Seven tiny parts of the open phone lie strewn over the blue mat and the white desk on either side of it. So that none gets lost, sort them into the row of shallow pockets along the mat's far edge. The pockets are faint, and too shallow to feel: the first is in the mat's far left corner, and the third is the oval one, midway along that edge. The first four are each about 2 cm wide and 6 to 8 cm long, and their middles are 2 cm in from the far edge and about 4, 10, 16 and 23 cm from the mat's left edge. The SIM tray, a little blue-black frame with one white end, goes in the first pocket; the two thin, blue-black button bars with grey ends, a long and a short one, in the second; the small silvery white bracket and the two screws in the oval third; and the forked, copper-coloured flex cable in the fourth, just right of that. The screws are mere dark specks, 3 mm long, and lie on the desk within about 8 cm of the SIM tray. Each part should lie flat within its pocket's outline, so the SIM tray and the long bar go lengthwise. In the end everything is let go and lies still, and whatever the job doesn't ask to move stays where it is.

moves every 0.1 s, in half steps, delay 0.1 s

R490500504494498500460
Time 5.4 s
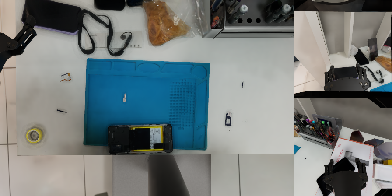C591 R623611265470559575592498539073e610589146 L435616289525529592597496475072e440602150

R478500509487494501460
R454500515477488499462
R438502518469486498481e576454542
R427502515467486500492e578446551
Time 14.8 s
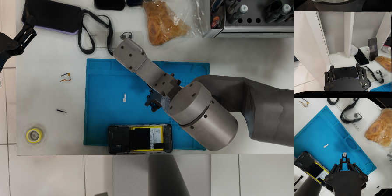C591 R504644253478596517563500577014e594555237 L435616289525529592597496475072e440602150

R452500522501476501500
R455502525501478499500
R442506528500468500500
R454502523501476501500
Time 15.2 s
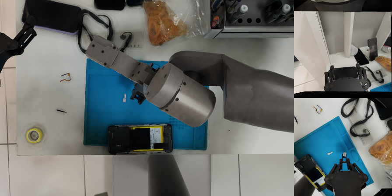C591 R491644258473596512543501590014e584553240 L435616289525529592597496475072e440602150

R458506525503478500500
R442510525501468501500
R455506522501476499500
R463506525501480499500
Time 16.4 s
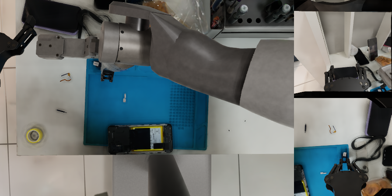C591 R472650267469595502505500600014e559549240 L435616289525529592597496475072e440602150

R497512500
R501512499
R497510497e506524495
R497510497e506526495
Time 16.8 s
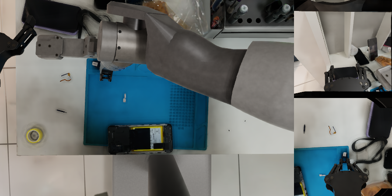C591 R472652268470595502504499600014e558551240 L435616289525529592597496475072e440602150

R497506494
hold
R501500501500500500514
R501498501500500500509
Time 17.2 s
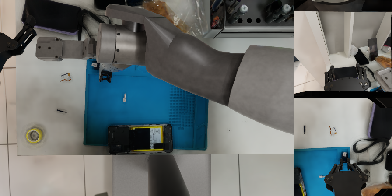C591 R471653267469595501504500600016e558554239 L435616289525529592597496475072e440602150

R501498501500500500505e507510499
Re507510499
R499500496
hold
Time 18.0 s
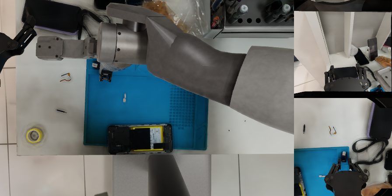C591 R471652268469595502504500600024e559555239 L435616289525529592597496475072e440602150

hold
R500492500
R500484500
R524472491500500497500
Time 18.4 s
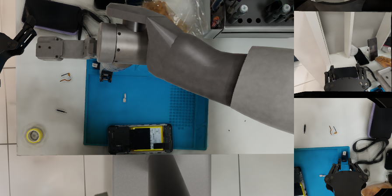C591 R471652267469595501504500600024e560554239 L435616289525529592597496475072e440602150

R549468483
R546472485e558494507
R549482483502500496487
R556486476500500494487
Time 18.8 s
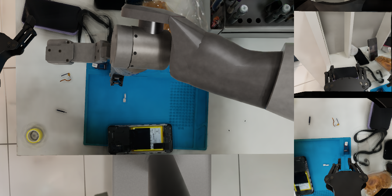C591 R481646264472596502504499600020e570552241 L435616289525529592597496475072e440602150

R567488472499500493492
R546490485
R545494484500500497500
R558494477500500494500
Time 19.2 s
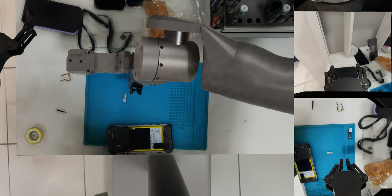C591 R492645259475597501504500600012e581551241 L435616289525529592597496475072e440602150

R571494474499500493500
R546494482
R549496483502500496500e531470499
R561496477502500493500e538466498
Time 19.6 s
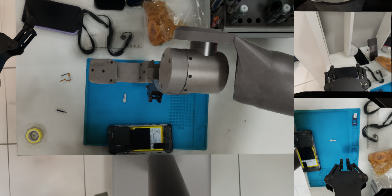C591 R503644254478598500505501600012e590548240 L435616289525529592597496475072e440602150

R575498478500498492500
R549498485
R548500484502500496500
R558500477502500493500
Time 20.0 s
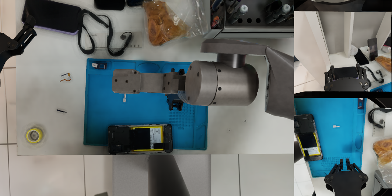C591 R513644251482598500504500600012e596544239 L435616289525529592597496475072e440602150

R572500472500500492500e539464489
R549498483e521458497
R550500487502500496500
R562502482500500494500
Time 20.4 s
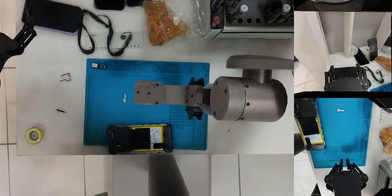C591 R526644246486599501504500600012e604539236 L435616289525529592597496475072e440602150

R572502475500500492500
R549500483
R549502483500500494500e520470490
R559504479e525466486
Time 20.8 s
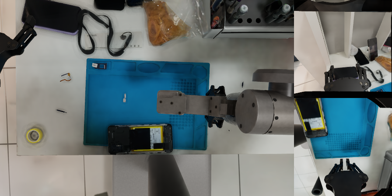C591 R536644242490600500504500600012e610536233 L435616289525529592597496475072e440602150

R571504477502500493500
R550504484
R549506483500500494500
R552508483500500494500
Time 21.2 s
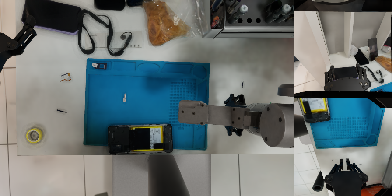C591 R547645237494600501504499600012e615532230 L435616289525529592597496475072e440602150

R552508480
R542506484499500496500
R533504486
R524508491
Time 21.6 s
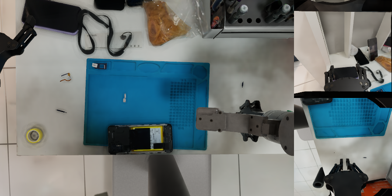C591 R556647234497600500504500600012e620530226 L435616289525529592597496475072e440602150

R520510492500502497500
R516510494e513514488
R513508494e513516488
R509506492
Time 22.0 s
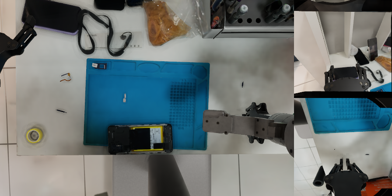C591 R560648233499600501505499600012e622531224 L435616289525529592597496475072e440602150

R509506495
R509506495
R509506495
R507506496499500499500
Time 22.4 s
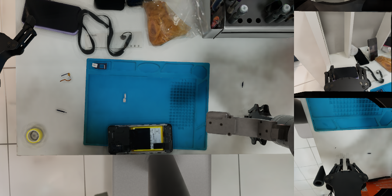C591 R562649232499600501505499600012e623532223 L435616289525529592597496475072e440602150

R504504499
Re504510496
Re504510496
hold
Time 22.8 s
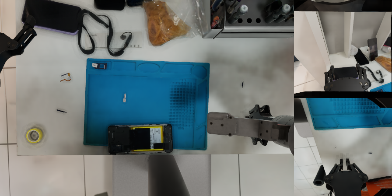C591 R563650232500600500504500600012e624533222 L435616289525529592597496475072e440602150

hold
hold
R501510501
R504520502
R503524500
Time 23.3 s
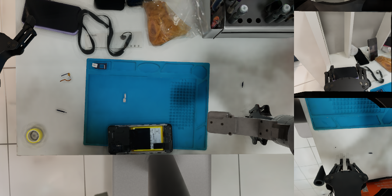C591 R563651232499600500505500600012e624534222 L435616289525529592597496475072e440602150

R501522499
R499516499
R499512499
R497508500e503516494
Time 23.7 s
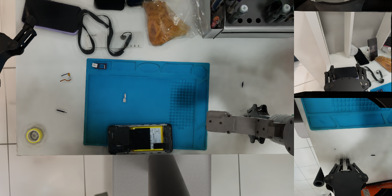C591 R564655232500600500505500600012e623536222 L435616289525529592597496475072e440602150

R497506500e505516493
R499506499500498500494
R500510500500498500495
R501508501
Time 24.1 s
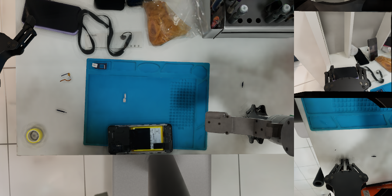C591 R563655231500600500504500600003e624537222 L435616289525529592597496475072e440602150

R500504503
R501488501
R501478501
R501466501
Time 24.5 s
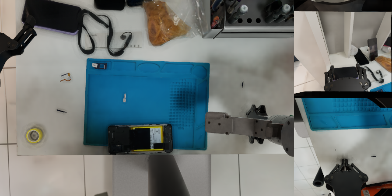C591 R563654231500600500504500600003e624537222 L435616289525529592597496475072e440602150

R500464500
R499476501e511494488
R499490501
hold
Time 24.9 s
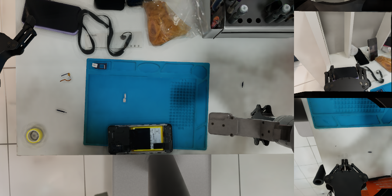C591 R563649232500600500504500600003e626534220 L435616289525529592597496475072e440602150

hold
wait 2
R484492506
R468484515
R448482529
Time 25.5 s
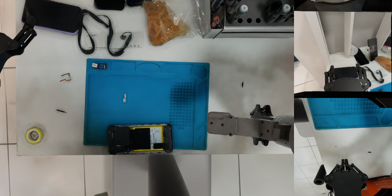C591 R561647232500600499504501600003e624535222 L435616289525529592597496475072e440602150

R437486535
R433488536
R433492536e438494548
R432494538e431488549
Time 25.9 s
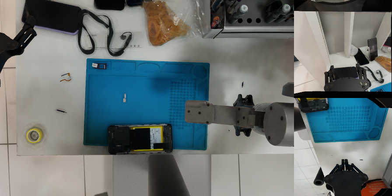C591 R548645238500600499505501600003e615536229 L435616289525529592597496475072e440602150

R434492543
R459496526
R456498523
R446500527e433484531
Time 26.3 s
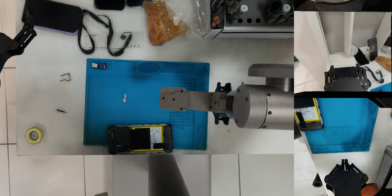C591 R539644244500600500504500600003e606535235 L435616289525529592597496475072e440602150

R429498538e419476536
R462498532
R461500525
R446502527e433486518
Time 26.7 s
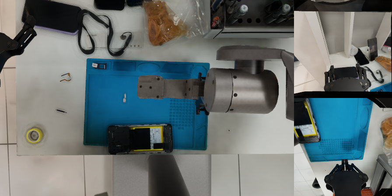C591 R529644250500600500504500600003e593533240 L435616289525529592597496475072e440602150

R429502535e415484520
R460500528
R461504525
R446508530
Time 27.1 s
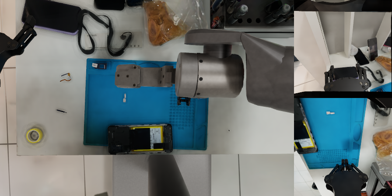C591 R519644254500600500504500600003e582531243 L435616289525529592597496475072e440602150

R430508536e420502505
R455504522e448494502
R459508523
R453514529
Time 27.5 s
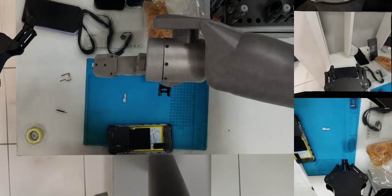C591 R509646260500600499504501600003e570533243 L435616289525529592597496475072e440602150

R445514528
R458512522
R468516518
R477522513
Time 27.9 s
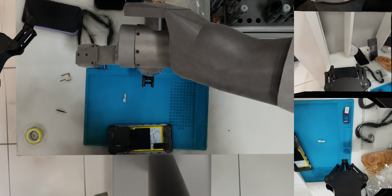C591 R500648264500600500504500600003e562535243 L435616289525529592597496475072e440602150

R481522509e485530495
R484516506e490530495
R486512499
R490510498
